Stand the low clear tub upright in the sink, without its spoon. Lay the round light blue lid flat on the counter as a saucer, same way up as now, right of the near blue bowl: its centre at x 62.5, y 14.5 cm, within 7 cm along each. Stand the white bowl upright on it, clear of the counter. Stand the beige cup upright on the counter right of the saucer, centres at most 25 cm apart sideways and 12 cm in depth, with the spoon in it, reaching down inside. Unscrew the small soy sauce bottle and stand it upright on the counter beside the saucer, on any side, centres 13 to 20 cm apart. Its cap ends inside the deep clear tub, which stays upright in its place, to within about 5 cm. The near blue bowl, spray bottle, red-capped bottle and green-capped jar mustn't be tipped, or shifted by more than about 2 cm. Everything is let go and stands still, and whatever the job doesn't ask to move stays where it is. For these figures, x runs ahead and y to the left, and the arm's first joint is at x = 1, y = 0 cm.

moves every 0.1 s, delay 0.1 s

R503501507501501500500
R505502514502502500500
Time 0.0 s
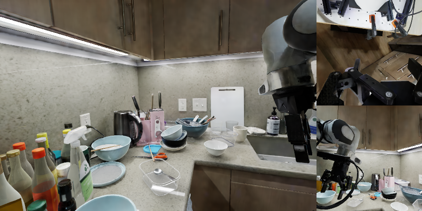C509 R581552336504596471427483434088e641454259

R513505533504505501500
R521507551506507501500
R529509570507510501493
R534509583508511501493
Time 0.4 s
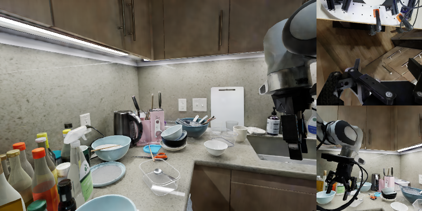C509 R584554344501597475424485437087e639453261

R536510592508512501491
R538511596508512500500
R538512597508512500494
R539513597508512499500
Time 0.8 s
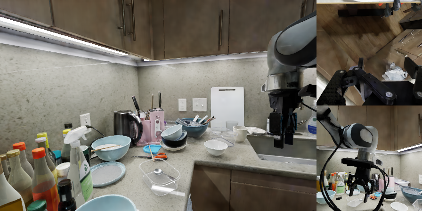C509 R593557368495599485416487446077e632448271

R539514598508512499493
R538514598508512499500
R537514598508512500493
R537514598509512501500
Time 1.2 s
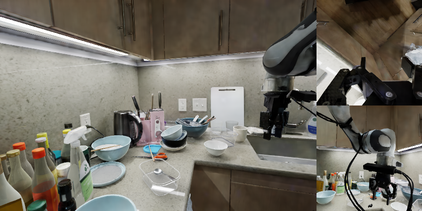C509 R603560394493600495410492457070e624445289

R537514599509512501493
R538514599509512500500
R538514600509512500494
R538514601509512500500
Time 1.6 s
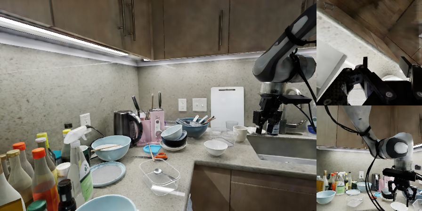C509 R613564420490599506405493469063e616447308

R538515602510512500493
R539515602510512500500
R538515603510511500494
R537515603510511501500
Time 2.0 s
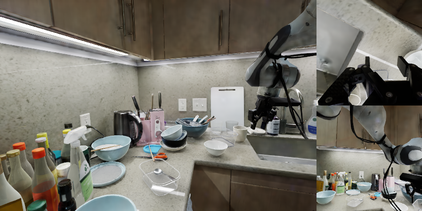C509 R623567446491598517402494482056e609456328

R536515604510511501492
R536516605511511501500
R536516605511512501493
R535516606511513502500
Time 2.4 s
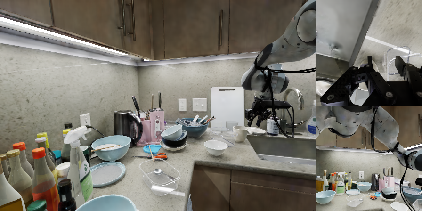C509 R633571472493596527400494493047e609469346

R532514600511513502495
R528513593510512503500
R520510574507509503500
R513507557505506503500
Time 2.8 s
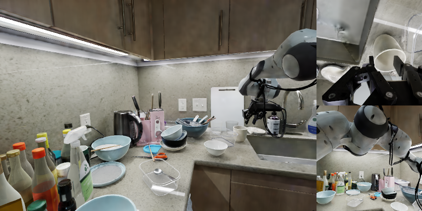C509 R642575497497593537400494505042e613488360

R506503539503503503500
R501499525502502503500
R498496516502501503500
R497495511501501503500
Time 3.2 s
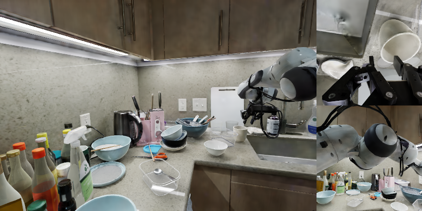C509 R645578507498592540401494508042e618501366

R497495507501500503500
R498495506500500503500
R499496505
R500496504
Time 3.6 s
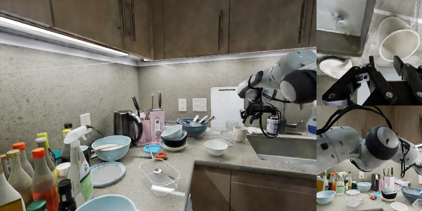C509 R645577508497591540401493508042e618503366

R499498503
R498499502
R498500501
hold
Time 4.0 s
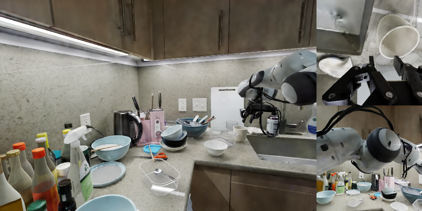C509 R645576509495591541401491508042e620505367

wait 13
R500503498
R500505498
R500513497
R500520496
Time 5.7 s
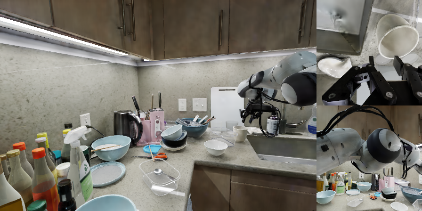C509 R645577509495591541401491508042e620505367

R500527497
R499530499
R498530502
R498529504503500499500
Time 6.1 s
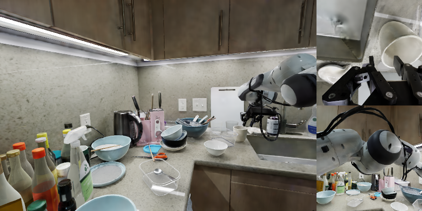C509 R645583507495592538401491509042e620506367

R498522505504500500500
R499517505504500500500
R499509505504499500500
R499504504503499499500
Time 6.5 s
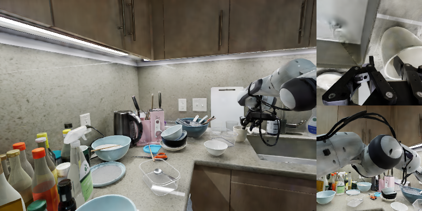C509 R645590507496592538401491510042e619509368

R499502504503499499500
R499501504503499499500
R499501504503499499500
R499501504503499499500
R499502503
